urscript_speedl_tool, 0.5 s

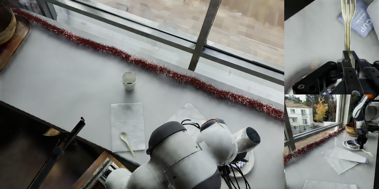R 351 1204 228, -24 96 -13, -54 -3 84, 9. Camera 1270, 1 89 45, 100 -1 0

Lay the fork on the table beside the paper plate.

speedl(in_tool([-0.001, 0.000, 0.000, 0.01, -0.01, -0.01]), a=5)
rq_move(255)
